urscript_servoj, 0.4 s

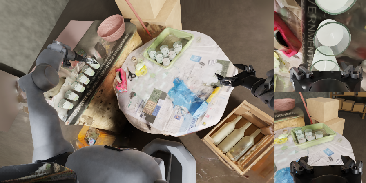R joints -87 -35 8 105 107 26 -24, 524 -364 271, 76 45 -47, 51 -86 0, 89. L joints 132 62 -8 -33 42 -28 -58, 679 538 237, 34 -9 -93, 26 97 0, 89. Camera 151 -217 868, 36 40 -84, 17 -91 -37
servoj([-1.5125, -0.6100, 0.1459, 1.8312, 1.8613, 0.4550, -0.4235]) # right
rq_move(3) # right
servoj([2.3044, 1.0836, -0.1433, -0.5750, 0.7275, -0.4806, -1.0200]) # left
rq_move(1) # left

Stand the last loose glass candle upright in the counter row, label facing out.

rq_move(0) # right
servoj([2.1530, 1.0949, -0.0897, -0.6792, 0.7810, -0.4760, -1.0573]) # left
